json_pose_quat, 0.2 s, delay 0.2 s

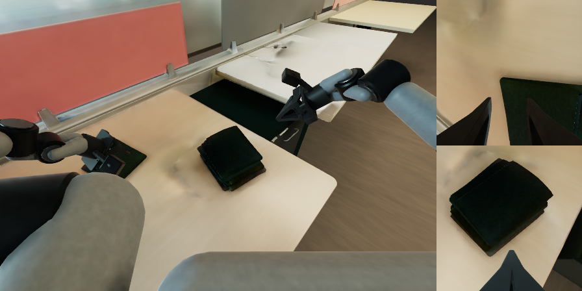R 534 -111 196, 16 69 -71, 98 -22 0, 0. L 471 367 102, 42 -35 -84, -62 56 -55, 33. Base. Camera 65 62 546, 71 2 -70, 1 -100 -2
{"right": {"position": [0.534, -0.111, 0.196], "rotation": [0.237, -0.721, -0.578, -0.299], "gripper": 0.000}, "left": {"position": [0.471, 0.367, 0.102], "rotation": [0.125, -0.394, 0.874, -0.257], "gripper": 0.033}, "base": [0.000, 0.000, 0.000]}

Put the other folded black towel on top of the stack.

{"right": {"rotation": [0.238, -0.721, -0.578, -0.299]}, "left": {"position": [0.463, 0.426, 0.091], "rotation": [0.134, -0.433, 0.856, -0.249], "gripper": 0.034}, "base": [0.000, 0.000, 0.001]}
